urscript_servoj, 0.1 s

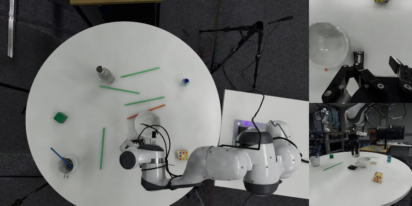R joints 10 25 1 -103 3 118 -3, 596 122 166, -17 0 -99, -21 98 3, 66. Camera 570 -38 1389, 1 -9 -100, -99 -14 0
servoj([0.1711, 0.4380, 0.0186, -1.7915, 0.0495, 2.0681, -0.0455])
rq_move(62)

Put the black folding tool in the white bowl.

servoj([0.1607, 0.6806, 0.0012, -1.4996, 0.0185, 2.0093, -0.0697])
rq_move(65)
